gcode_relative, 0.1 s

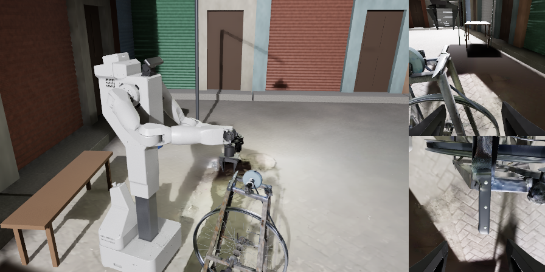R 728 -218 1061, 2 -5 -100, 99 11 1, 58. L 612 171 1017, 0 -100 0, -100 0 0, 56. Base. Camera 1210 -1716 1840, -36 87 -34, 92 39 0

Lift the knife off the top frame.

T1 G91 G1 X-1.2 Y-1.9 Z-15.3 A-0.3 B0.7 C-0.1 S58.0
T2 G91 G1 X0.0 Y0.0 Z0.0 A0.0 B0.0 C0.0 S55.8
